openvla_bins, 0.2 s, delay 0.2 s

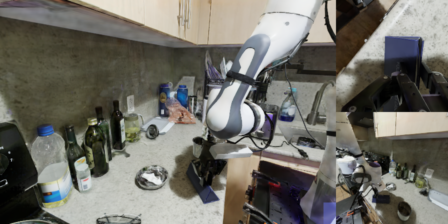R 141 258 604, -11 97 20, -94 -3 -34, 26. Camera 485, 2 -95 -31

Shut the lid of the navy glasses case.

128 128 128 128 129 128 115
